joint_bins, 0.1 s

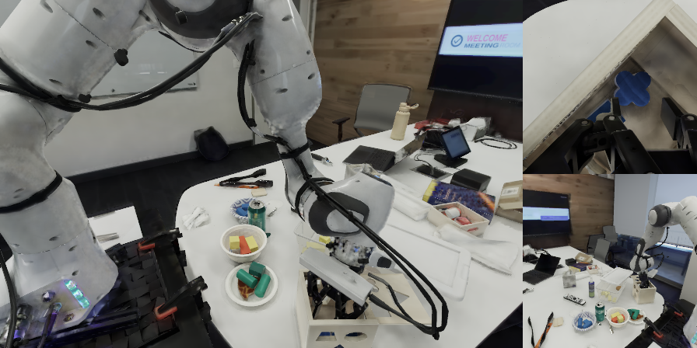R joints -14 48 -12 -113 -3 145 -35, 444 -260 76, -32 -7 -95, -24 97 1, 43. Camera 133 -493 636, 46 76 -46, 85 -52 0

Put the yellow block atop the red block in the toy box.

129 125 127 125 128 127 128 124
